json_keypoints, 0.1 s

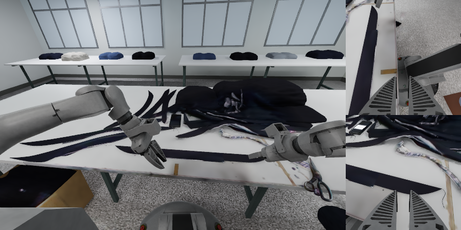R 227 -349 75, 57 9 -82, 16 -99 0, 31. L 169 83 108, -10 -49 -87, -98 19 0, 30. Base. Camera -235 27 593, 85 1 -52, 0 -100 -2
{"right": {"points": [159.2, -359.8, 173.5, 223.1, -323.3, 75.3, 231.2, -374.2, 75.2]}, "left": {"points": [180.9, 141.5, 211.8, 145.0, 87.4, 107.8, 193.8, 78.1, 107.7]}, "base": [0.0, 0.0, 0.000]}

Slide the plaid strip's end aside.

{"right": {"points": [159.2, -359.8, 173.5, 223.0, -323.5, 75.2, 231.2, -374.3, 75.1]}, "left": {"points": [181.2, 141.4, 212.1, 145.4, 87.5, 108.1, 194.0, 78.2, 107.9]}, "base": [9.7, 3.5, 0.003]}
